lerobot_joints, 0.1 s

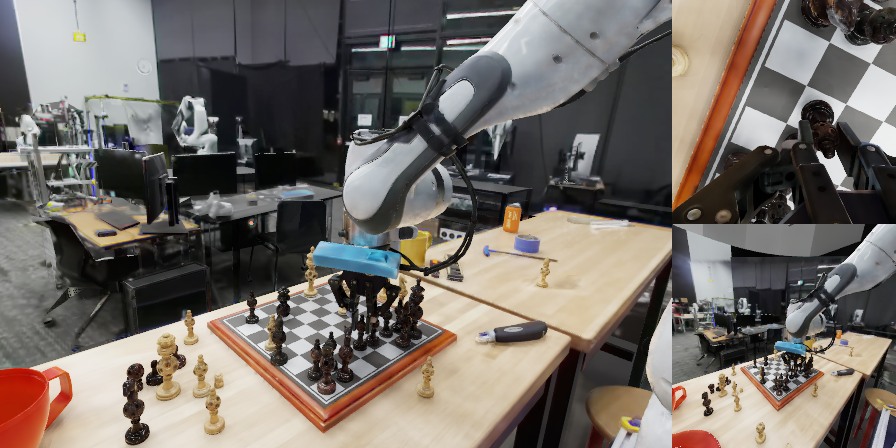R joints -6 -8 8 -145 1 138 67, 450 19 73, -1 0 -100, 91 42 -1, 20. Camera 38 477 419, 71 -66 -25, -67 -74 4
{"j1.pos": -5.9, "j2.pos": -8.0, "j3.pos": 8.3, "j4.pos": -144.9, "j5.pos": 1.4, "j6.pos": 138.4, "j7.pos": 66.5, "grip.pos": 24}

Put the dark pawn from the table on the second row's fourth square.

{"j1.pos": -6.0, "j2.pos": -7.5, "j3.pos": 8.3, "j4.pos": -145.0, "j5.pos": 1.2, "j6.pos": 139.0, "j7.pos": 66.8, "grip.pos": 6}
